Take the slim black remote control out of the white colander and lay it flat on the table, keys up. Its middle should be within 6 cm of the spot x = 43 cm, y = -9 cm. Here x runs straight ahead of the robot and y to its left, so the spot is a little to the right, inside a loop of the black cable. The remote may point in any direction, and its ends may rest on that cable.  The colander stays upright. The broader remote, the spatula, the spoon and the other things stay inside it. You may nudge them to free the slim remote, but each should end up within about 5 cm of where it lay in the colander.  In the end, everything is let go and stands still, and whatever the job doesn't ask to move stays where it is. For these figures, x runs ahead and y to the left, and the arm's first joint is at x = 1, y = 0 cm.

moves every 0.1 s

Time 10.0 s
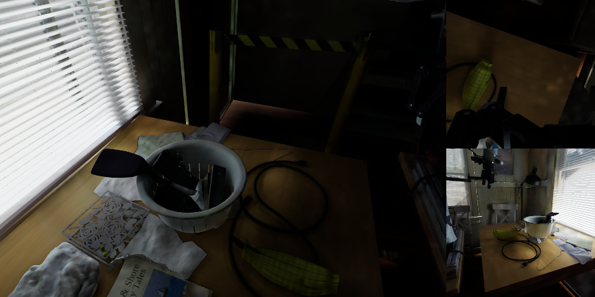C540 R566556301509595470501470405089e677466331

R489504507502501502464
R479507513504503503464
R462513525507505505467
R449518534510507506476
R438522540512508507486
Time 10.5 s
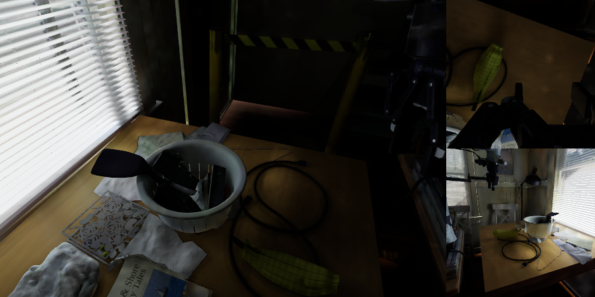C540 R556559308501597475498475403055e671465330

R431523542514509508494
R428524543514509508500
R427524542514509508500
R426524542514509508500
R426524542514509508500
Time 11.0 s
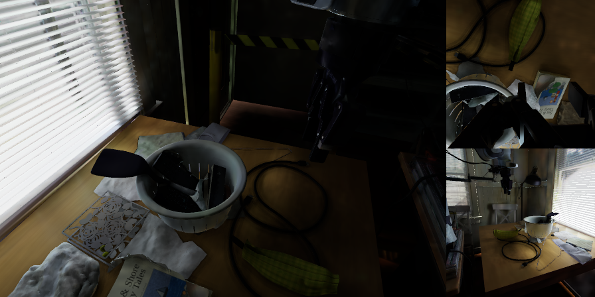C540 R531567325487599494489492401052e652461329

R426525542513509508500
R426526541513510508500
R427528540512509508500
R428530539511509508500
R432532536509508507500
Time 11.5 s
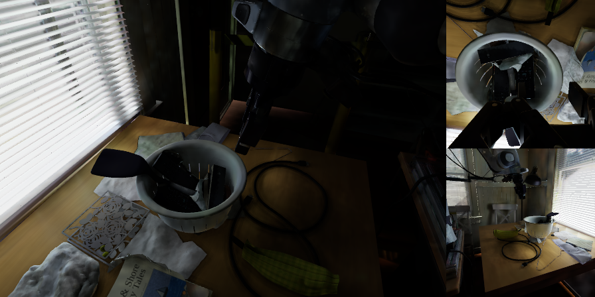C540 R507577341476596512479507403052e629463333

R436534535508507507500
R438537534507507507500
R440538535507507506500
R443539534507506506500
R446538532507506505500
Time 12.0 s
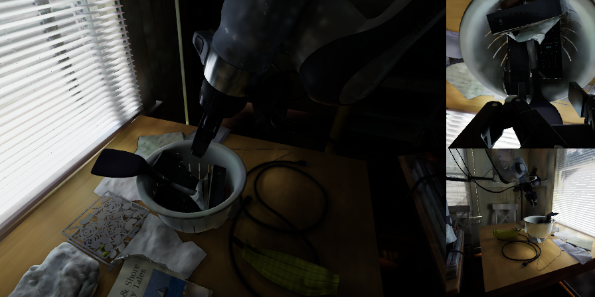C540 R488590354470592524471514405052e608471339

R451534526506505505500
R457529522506504504500
R464522517505503504500
R471516514504502503500
R480509509503502503500
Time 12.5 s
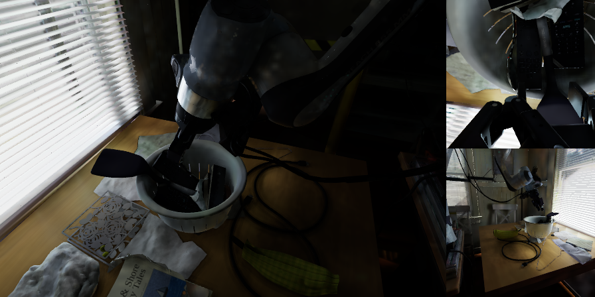C540 R476600362467590529466518408052e595480342

R487504506502501502500
R493500503
R496499502
R497499502
R498499501
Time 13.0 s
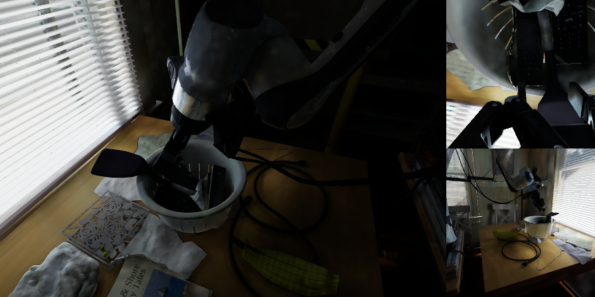C540 R474600363466589530466518408052e594481342

hold
hold
hold
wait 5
R495508505
R491517511501501499500
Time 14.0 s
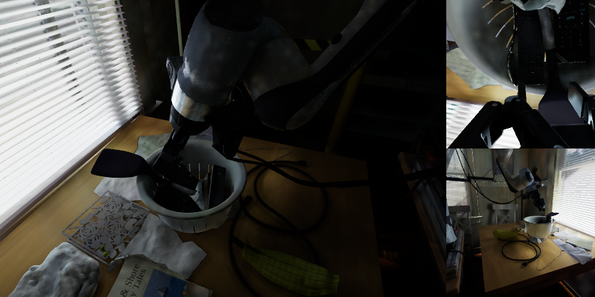C540 R473601363466589531465519408052e592482341

R486526516
R482532519
R481533517
R480530515501500500500
R483525512
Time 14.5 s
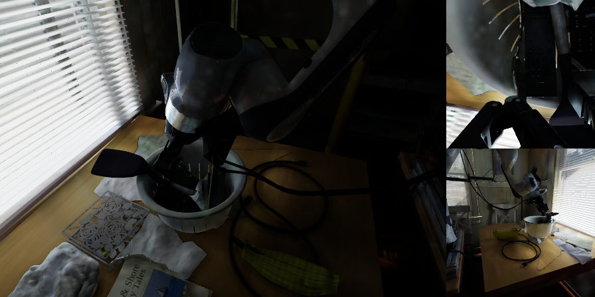C540 R469611369468589533464521409052e586489343

R485520510
R487518508
R489516507
R490517507
R491517507
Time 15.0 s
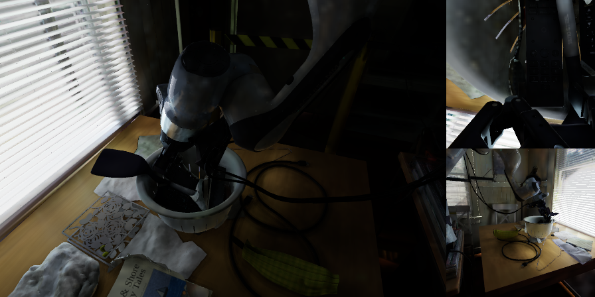C540 R465618372468589533465521409052e581496344

R491516507
R492515506
R493510504
R495506503
R497502502
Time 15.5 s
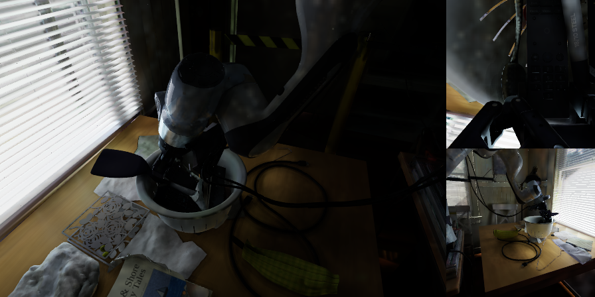C540 R463622374468589533464521409052e578499345

R498500501
hold
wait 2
R499500500500500500460
R499500500500500500460
R500500500500500500460
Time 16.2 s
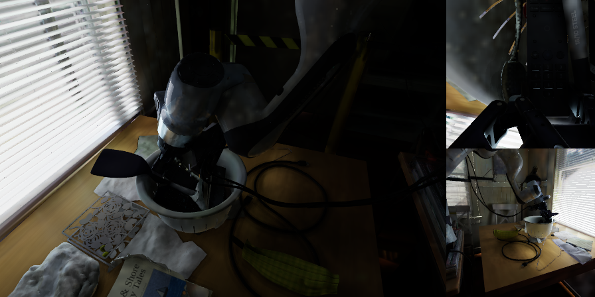C540 R463622374467588533464521409045e578500345

R501500500500500500460
R501500500500500500460
R501500499500500500460
R503494498501499503490
R505489497502498506490
